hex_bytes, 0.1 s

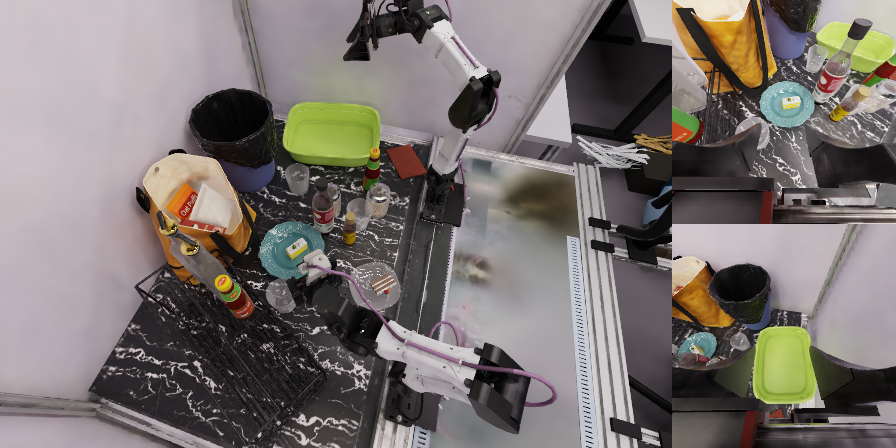R 36 568 951, -96 26 10, 11 1 99, 86. L -75 780 329, -48 23 84, 86 -2 50, 72. Camera 972, 0 86 52, 100 0 0

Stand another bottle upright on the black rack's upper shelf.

8008008008008008000007AF86285E76F7FB81E287
